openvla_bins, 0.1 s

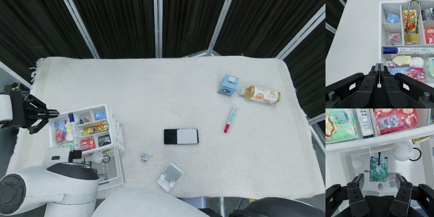R -287 232 646, -2 23 97, 100 -4 3, 58. L -382 19 620, 41 1 91, 22 97 -11, 1. Camera 851, 1 -36 -93

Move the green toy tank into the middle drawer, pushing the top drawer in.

128 128 128 128 128 128 173 128 128 128 128 128 128 0
